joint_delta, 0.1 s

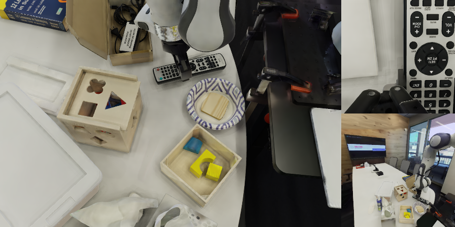R joints 2 46 -3 -136 4 174 -26, 395 -15 26, -16 -2 -99, -34 94 4, 51. Camera 392 456 680, 4 -45 -89, -100 -8 0

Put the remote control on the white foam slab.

R516423456454409467384479
